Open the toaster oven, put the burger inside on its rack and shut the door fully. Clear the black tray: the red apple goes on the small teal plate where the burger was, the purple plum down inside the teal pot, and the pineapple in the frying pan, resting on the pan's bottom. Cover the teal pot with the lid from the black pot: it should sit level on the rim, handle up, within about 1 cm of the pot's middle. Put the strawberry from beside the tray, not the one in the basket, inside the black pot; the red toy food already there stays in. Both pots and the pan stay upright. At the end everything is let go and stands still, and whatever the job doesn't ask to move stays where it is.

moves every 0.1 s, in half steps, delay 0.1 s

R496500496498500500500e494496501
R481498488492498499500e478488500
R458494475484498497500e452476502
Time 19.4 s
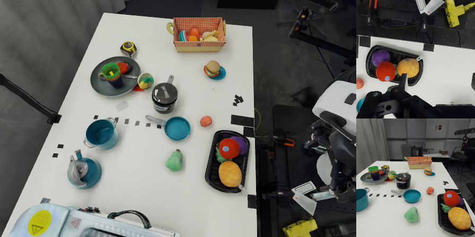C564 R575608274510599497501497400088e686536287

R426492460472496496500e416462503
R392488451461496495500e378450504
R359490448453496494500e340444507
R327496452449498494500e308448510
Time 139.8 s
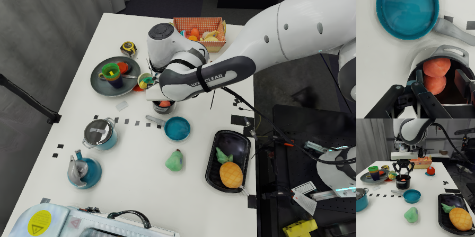C564 R489679357500600500400500495049e589560315

R574490420502502498508
R559494437
R561492439
R561492439
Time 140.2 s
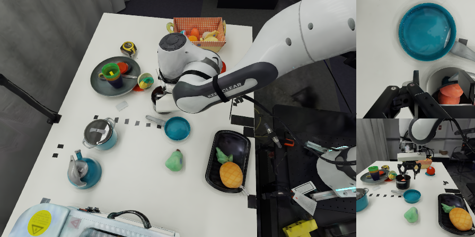C564 R498678346501600500400501494058e594552311

R565492432
R554490445
R555488441502502502509
R555486441502502502509
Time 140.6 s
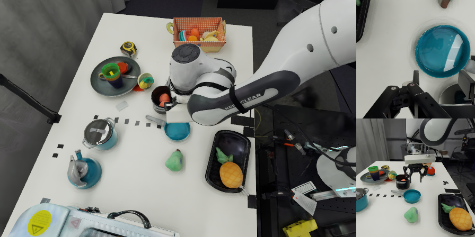C564 R507678337501600500400501494058e600546307

R561488435502502502509
R550488446
R551488444
R553486441
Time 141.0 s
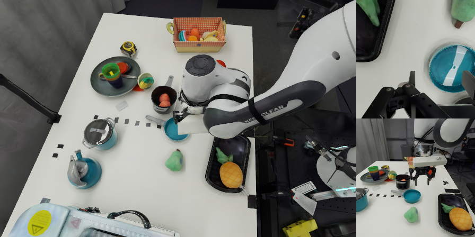C564 R515678327501600500400501493067e605541303

R557486435
R546486448
R548484446500504502509
R549484444500504502509
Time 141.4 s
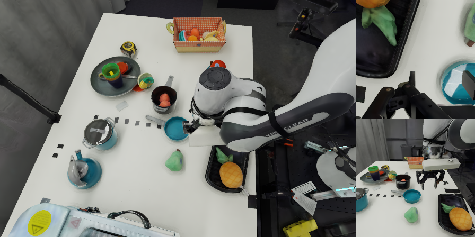C564 R523678318501600500400501493067e611537299

R555484437500504502509
R544486448
R543484444
R545482442
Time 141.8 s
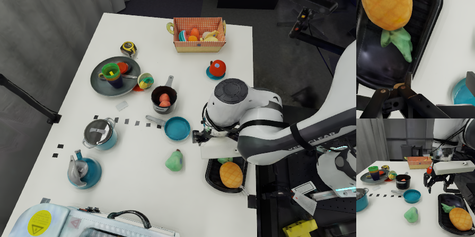C564 R531678309502600500400502492076e617534296

R551484436
R540484446
R543482444500504504509
R543480442500504504509
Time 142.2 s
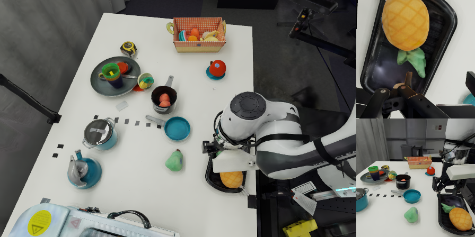C564 R540678300502600500400502492076e623531293

R543482440500504504509
R538482445
R530488451
R521494462498506504500
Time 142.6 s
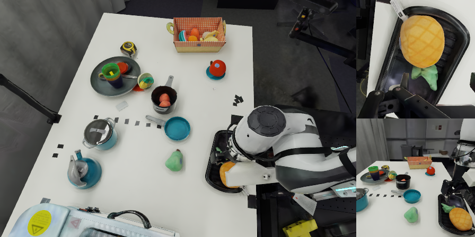C564 R547677292502600501400502491085e629529290

R513498469498506502500
R506500473498506502500
R500500476498506502500
R496498478498506504500
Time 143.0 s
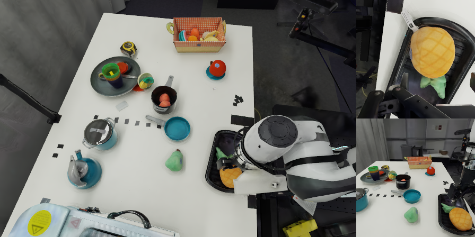C564 R551679289502600501400502491085e631529289

R496496478498506504500
R496496480498506504500
R496496480498506502500
R493494483498506502500
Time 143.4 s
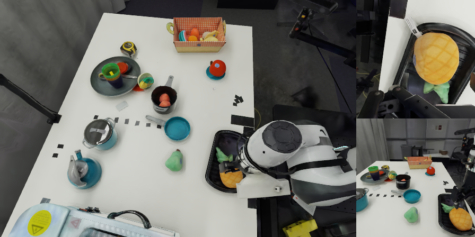C564 R553680287502600501400502491085e631529289

R489492487498506502500
R485490489498506504500
R483488491498506504500
R483488493498504504500
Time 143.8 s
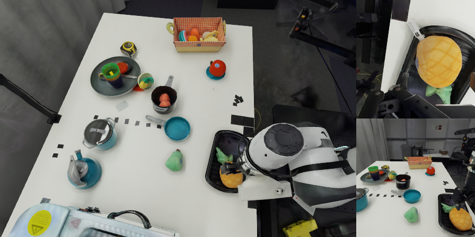C564 R554681286502600501400502492085e631529289

R485488493
R488490497
R490492499
R492496501
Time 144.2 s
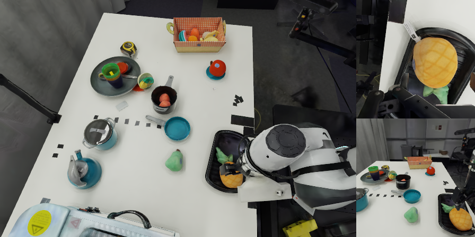C564 R553679285500600501400500493085e631529288

R494500501
hold
hold
R502504500
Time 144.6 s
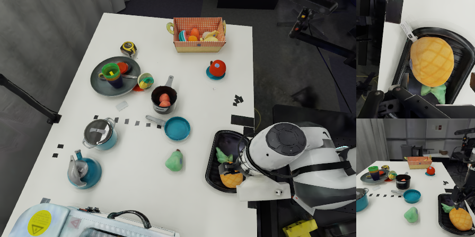C564 R552679285499600501400499494085e632529289

R502504500
R502504500
R502504500
hold
hold
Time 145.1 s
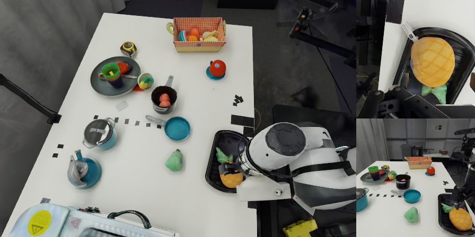C564 R552679285500600501400500494085e632529289

hold
hold
R498530500500496498500
R496558498500492498500
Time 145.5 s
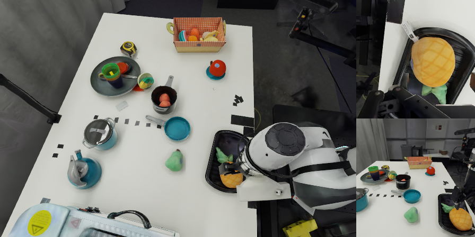C564 R552679285500600501400500493085e630529289

R494580501500490500500
R492592501500488502500
R492596503500488502500
R492594503500488502500
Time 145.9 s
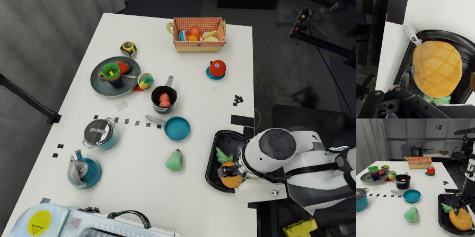C564 R553690285502600500401502488085e620532290

R490566501500492502500
R490540497
R490516495
R492500495
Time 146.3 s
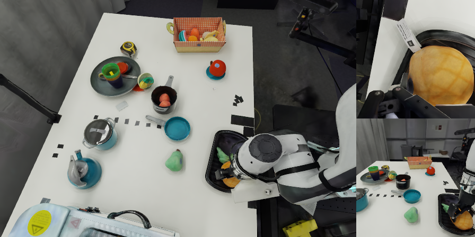C564 R552699285503600499401503484085e610537292

R494494497502500506500
R496494496502500506500
R498494498501500506463
R502496498500500504463
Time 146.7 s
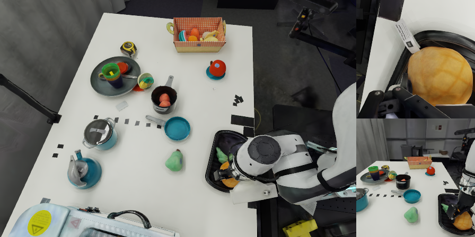C564 R551698285501600500401501484084e609537292

R506496499500500502463
R508498501500500500474
R508498501500500500474
R508498501500500500474
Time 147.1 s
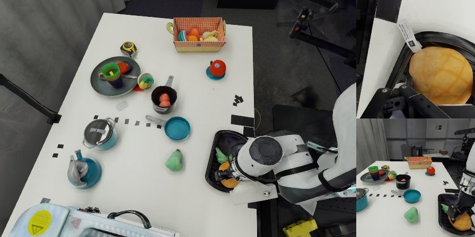C564 R551698284500600500401500484073e610537292

R506498501
R506496501
R504496502
R502496502
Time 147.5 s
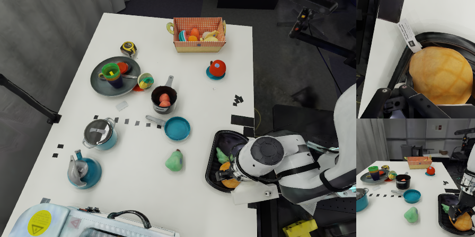C564 R552698284500600500401500484073e610537292

R495454506500504500490
R489412511500506500490
R472402528500514500490
R456406546500518500490
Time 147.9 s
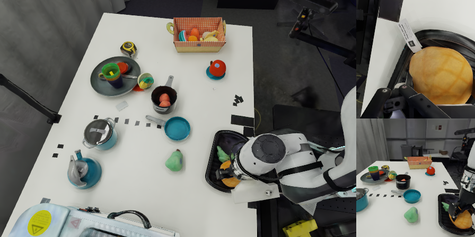C564 R550692286500600501401500487073e615534292

R446424555500520500490
R437454559498520498490
R427474560496520496490
R421488561494520497490
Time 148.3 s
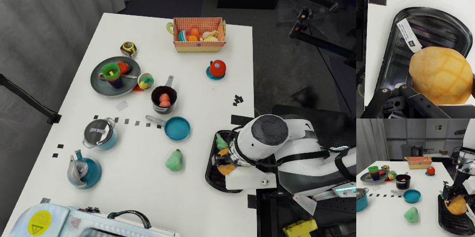C564 R544681296498600503400498498073e623531292

R417496561494522495490
R413506562494522495490
R411512560494524495490
R409516560494526495490
